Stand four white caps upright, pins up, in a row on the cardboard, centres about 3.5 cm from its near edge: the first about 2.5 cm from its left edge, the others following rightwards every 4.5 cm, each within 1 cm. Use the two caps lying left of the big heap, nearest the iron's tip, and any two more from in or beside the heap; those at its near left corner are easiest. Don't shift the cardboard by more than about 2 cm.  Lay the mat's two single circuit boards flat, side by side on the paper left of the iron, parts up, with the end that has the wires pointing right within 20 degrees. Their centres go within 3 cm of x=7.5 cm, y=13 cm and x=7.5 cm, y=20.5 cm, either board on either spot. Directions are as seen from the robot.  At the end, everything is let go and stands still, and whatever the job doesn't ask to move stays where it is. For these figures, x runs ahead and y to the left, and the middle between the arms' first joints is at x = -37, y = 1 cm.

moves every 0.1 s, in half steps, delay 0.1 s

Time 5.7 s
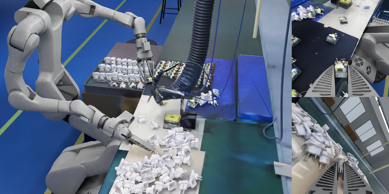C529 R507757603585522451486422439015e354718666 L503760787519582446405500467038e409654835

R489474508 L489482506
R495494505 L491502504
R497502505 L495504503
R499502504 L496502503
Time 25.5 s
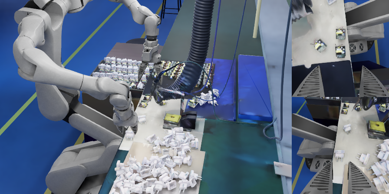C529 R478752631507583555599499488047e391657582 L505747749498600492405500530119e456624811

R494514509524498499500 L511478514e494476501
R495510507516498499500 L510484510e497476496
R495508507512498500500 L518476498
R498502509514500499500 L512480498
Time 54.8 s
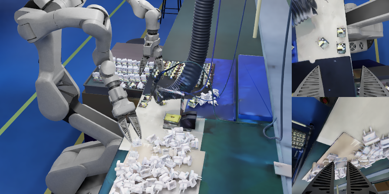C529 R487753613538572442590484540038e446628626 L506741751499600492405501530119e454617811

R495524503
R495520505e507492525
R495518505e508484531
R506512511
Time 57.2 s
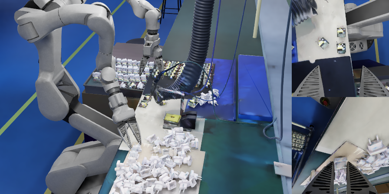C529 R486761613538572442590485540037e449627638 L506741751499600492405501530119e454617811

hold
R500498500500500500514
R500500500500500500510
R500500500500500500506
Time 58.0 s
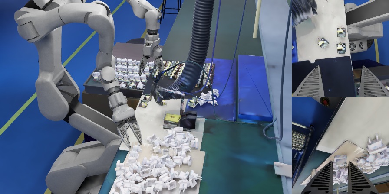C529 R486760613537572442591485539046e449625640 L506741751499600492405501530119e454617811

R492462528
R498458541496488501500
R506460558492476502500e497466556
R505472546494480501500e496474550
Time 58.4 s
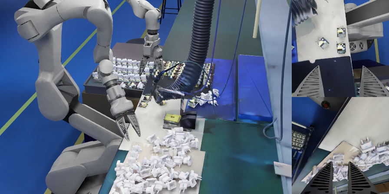C529 R485753620540572443589486544046e449620644 L506741751499600492405501530119e454617811

R515486550494478501500
R524498566493474504500
R520500557493478504500
R520500547492482502500
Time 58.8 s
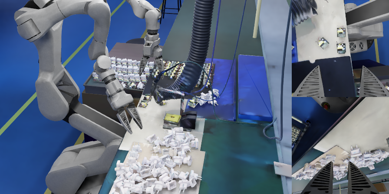C529 R487751631547570447581490558046e448618654 L506741751499600492405501530119e454617811

R522502545494484499500e503520524
R521504543494484499500e504522518
R513508532494488501500
R509506525496490503500
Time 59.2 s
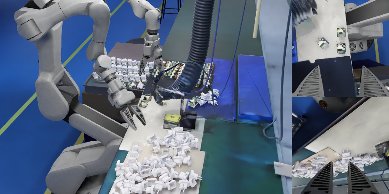C529 R492751638553568449574493567046e449620659 L506741751499600492405501530119e454617811

R509510514496490501500
R508514507496490501500e505520497
R507514503496490501500e506522491
R503510495496492501500
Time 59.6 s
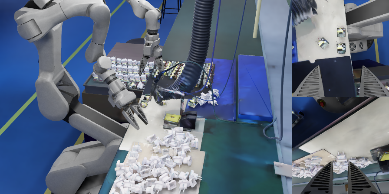C529 R494753642556567452569494572046e449623661 L506741751499600492405501530119e454617811

R503510495496492501500
R505510497496492501500
R504510499496492501500
R502510502496494501500
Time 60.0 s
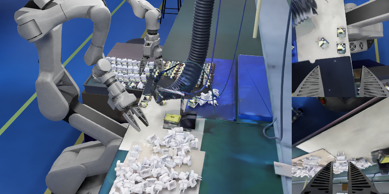C529 R495755641558566453565497575046e449625661 L506741751499600492405501530119e454617811

R501506504e503514493
Re504510489
hold
R496502503
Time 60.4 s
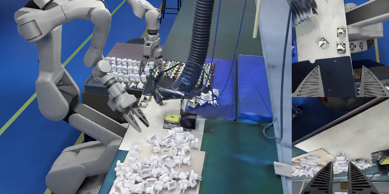C529 R496755640559566453564498577046e450627660 L506741751499600492405501530119e454617811

R497502505
hold
hold
hold
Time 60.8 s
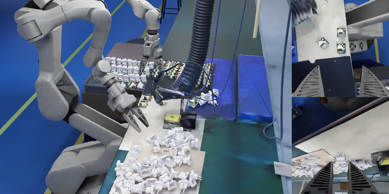C529 R496756641559566453564498577046e450626660 L506741751499600492405501530119e454617811

hold
R512514491503498505500
R525528483509498512500
R531530471509500514500
R534530475509498514500e500482441
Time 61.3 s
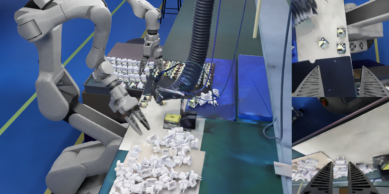C529 R498760639556571456563499578046e450624658 L506741751499600492405501530119e454617811

R525524481506500507500e504506440
R511518475
R505514485500502500493
R506508489500500500493
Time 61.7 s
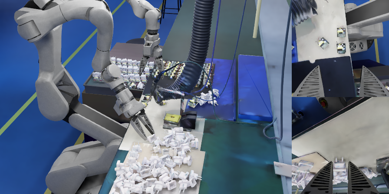C529 R502764636553574459562499578043e450624649 L506741751499600492405501530119e454617811

R505506493500500500486e501512473
R503504493500502500486e501510473
R496490493500504500486
R496480499500500502486
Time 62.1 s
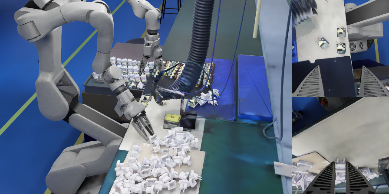C529 R503765636553574459562499578032e450625647 L506741751499600492405501530119e454617811

R496464503500500500493
R495454505500500500493e490466480
R498468500500502500493e493478477
R505484493
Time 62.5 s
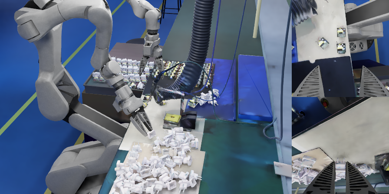C529 R501758636552575459562500578032e449620645 L506741751499600492405501530119e454617811

R504494497
R504496499
R504496499
R504496499
R502498500
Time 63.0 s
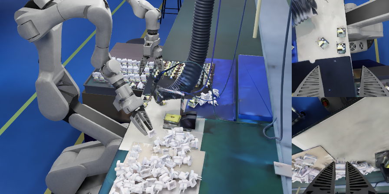C529 R501758636552575459563500578032e448619643 L506741751499600492405501530119e454617811

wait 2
R500496500513504495490
R500490502529510492490
R499484494535516493490
R496484493538518494490
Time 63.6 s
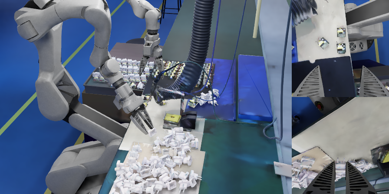C529 R502756637554577466565488575032e446618635 L506741751499600492405501530119e454617811

R493486495538516496490
R490486490536518499490
R489486488536518499490
R492488489538516498490
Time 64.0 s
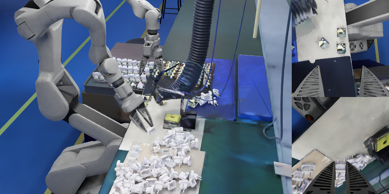C529 R501753636553583483573466559032e435613614 L506741751499600492405501530119e454617811

R489490488537516501490e420496408
R490488490537518501490e415504414
R485492487537520502490
R486492491538518504490
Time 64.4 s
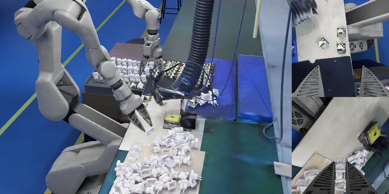C529 R499751635552586496578455543032e422612599 L506741751499600492405501530119e454617811

R492488489538516504490
R494488489536516505490e406538440
R494488489536518507490e404554442
R489492488539520508490
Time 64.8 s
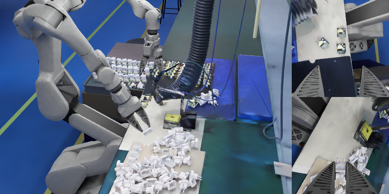C529 R497749633549587512584450522032e405616588 L506741751499600492405501530119e454617811

R489492488537518509490
R492490489535518511490e427564474
R489492488535518513490e430576478
R489494488537518513490
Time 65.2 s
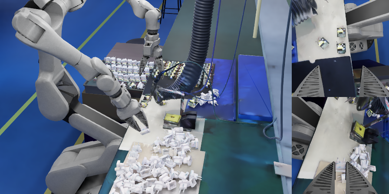C529 R495747630544585529589455497032e390627582 L506741751499600492405501530119e454617811

R486500491535518513490
R488498490534516515490e473552497
R485502489532516518490e484550499
R479514486533516520490
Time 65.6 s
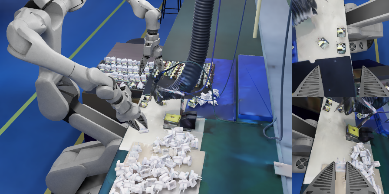C529 R494745628540581542591465479032e385636580 L506741751499600492405501530119e454617811

R482518492533514520490
R486520493531514520490
R485526495529512523490
R485528497530512524490
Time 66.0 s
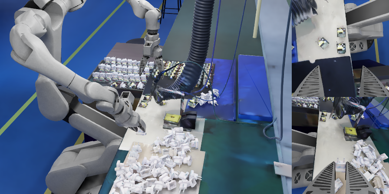C529 R492746626535575556592484463032e387641580 L506741751499600492405501530119e454617811

R487534499517506515490
R488538500505500505490
R495526505
R501518504
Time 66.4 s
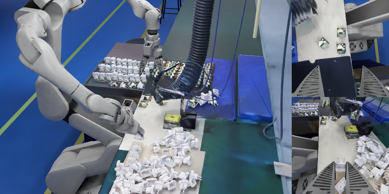C529 R490752626531572562591496459032e392645581 L506741751499600492405501530119e454617811

R500514502
R500512502
R502510502
R503510504
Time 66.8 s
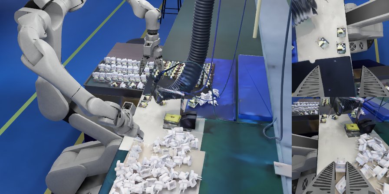C529 R490755626531572562591496459032e393646581 L506741751499600492405501530119e454617811

R503508504
R503504504
R502500502
R504498501
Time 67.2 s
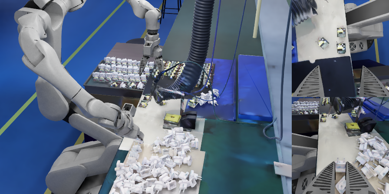C529 R490756626531572562591496459032e394647582 L506741751499600492405501530119e454617811

R505498503
hold
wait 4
R500508502
R501514504
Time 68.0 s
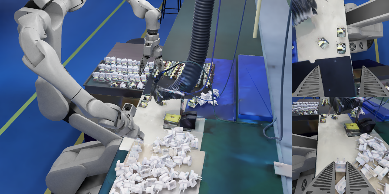C529 R490756626531571563591496459032e394647582 L506741751499600492405501530119e454617811

R500518502
R500516502
R498510500
R498504498
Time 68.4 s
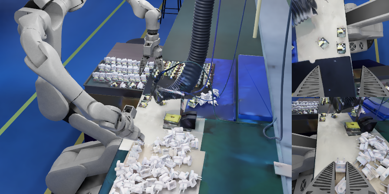C529 R490759627531571563591496459032e395648582 L506741751499600492405501530119e454617811

hold
hold
R500500500500500500514
R500500500500500500511
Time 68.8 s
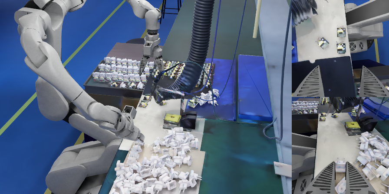C529 R490759627531571563591496459033e396648582 L506741751499600492405501530119e454617811

R500502498500500500508
hold
R497490495
R494478489
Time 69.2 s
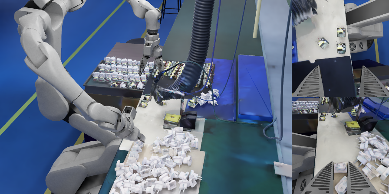C529 R490759627531571563591496459041e395648582 L506741751499600492405501530119e454617811

R490468480
R482468473
R484458471498502502540
R484450471498502502540
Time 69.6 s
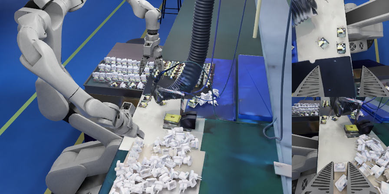C529 R489752624531571563591496459050e391646581 L506741751499600492405501530119e454617811

R492442479498500500540
R498438490498500500540
R499464496498500500531
R499488496500500500514
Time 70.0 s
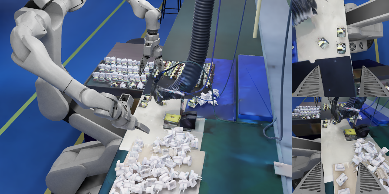C529 R488740621532571563591495459116e386643580 L506741751499600492405501530119e454617811

R491506496
R491508496
R494504499
R494504499
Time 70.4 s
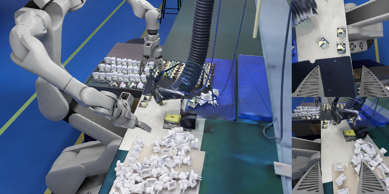C529 R488740620531571563591496459118e386642580 L506741751499600492405501530119e454617811

R496504499
R496504499
R498502498
hold
hold
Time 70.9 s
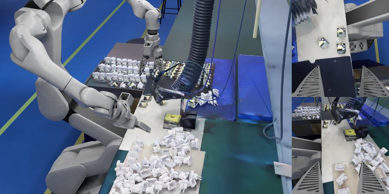C529 R487740620531571563591496459118e385642580 L506741751499600492405501530119e454617811

hold
hold
hold
hold
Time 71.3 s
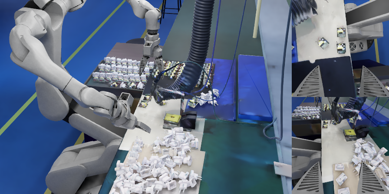C529 R487740620531571563591496459118e385642580 L506741751499600492405501530119e454617811

hold
hold
hold
hold
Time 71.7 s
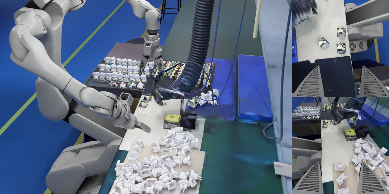C529 R487740620531571563591496459118e385642580 L506741751499600492405501530119e454617811

done
